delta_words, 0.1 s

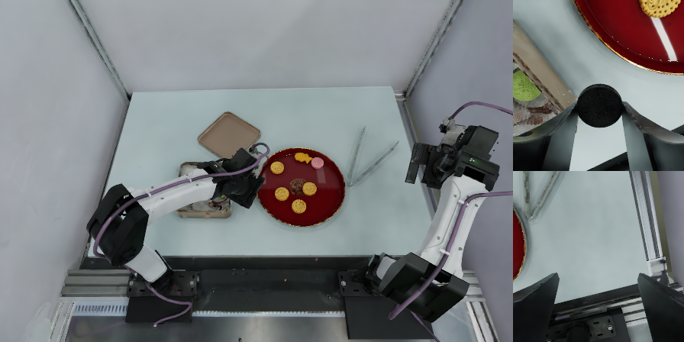R 427 738 397, 15 82 55, 96 0 -27, 85. L -66 878 421, 26 89 36, 84 -2 -55, 46. Camera 967, -3 86 51, 100 3 0

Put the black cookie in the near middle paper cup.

R right 0 tipaway 0 L left 53 up 11 away 10 tipaway 2 ccw 15 tipleft 1 close 11
